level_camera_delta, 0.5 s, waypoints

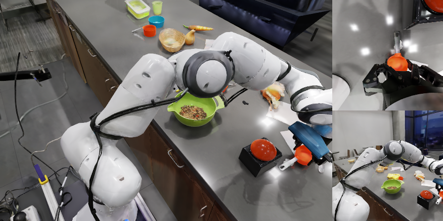R 521 759 484, -1 100 0, -37 -1 93, 70. Camera 787, 0 72 69, 100 0 0

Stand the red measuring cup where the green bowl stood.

R506505500500499499460
